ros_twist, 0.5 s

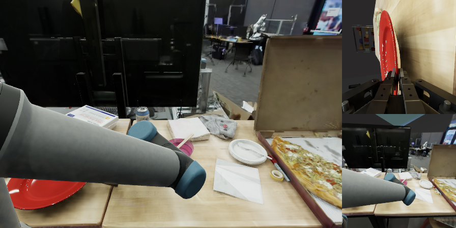R 340 138 51, -29 90 -32, 10 -31 -95, 5. Camera 29 -256 525, 82 30 -48, 35 -94 2

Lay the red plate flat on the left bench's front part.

twist: {linear: {x: 0.000, y: 0.003, z: -0.033}, angular: {x: -0.31, y: -0.10, z: 0.00}}
gripper: {position: 0.022}
